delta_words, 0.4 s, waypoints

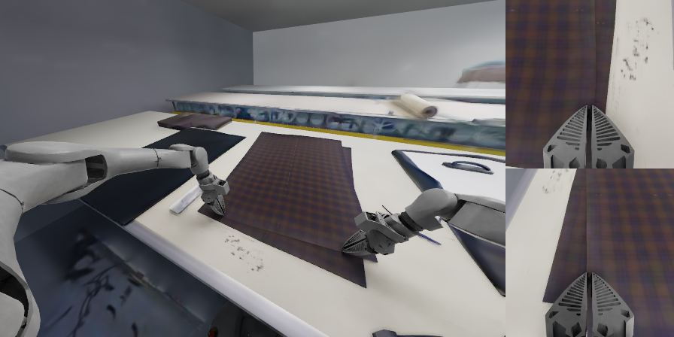R 370 608 284, -36 93 12, 32 0 95, 8. L -173 607 475, 20 98 -7, -32 0 -95, 7. Base. Camera 633, -1 57 82, 100 2 0

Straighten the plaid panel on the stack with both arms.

R up 7 away 1 tipaway 0 close 8 L left 1 up 6 tipaway 0 close 7 B500500500
